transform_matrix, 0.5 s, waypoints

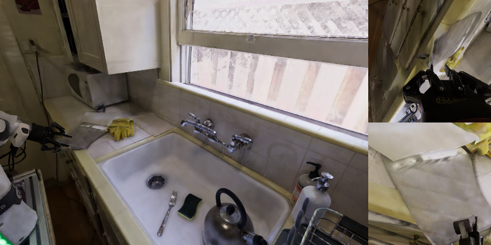R 392 -214 55, 3 -74 -67, 55 -55 64, 35. Camera -533 -173 559, 67 -58 -47, -64 -76 2
matrix: 0.837 0.547 0.032 0.392 0.385 -0.545 -0.745 -0.214 -0.390 0.636 -0.667 0.055; gripper: 0.035

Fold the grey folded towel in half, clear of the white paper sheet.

matrix: 0.840 0.542 0.040 0.400 0.384 -0.540 -0.749 -0.218 -0.384 0.644 -0.661 0.040; gripper: 0.036
